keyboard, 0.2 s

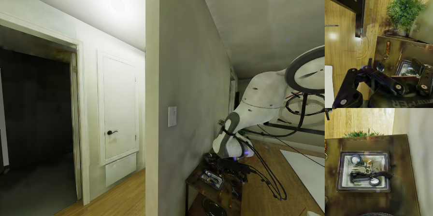R 435 499 536, 8 100 -6, -82 10 57, 88. Camera 643, 0 6 100, 100 -1 0

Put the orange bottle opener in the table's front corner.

> s1
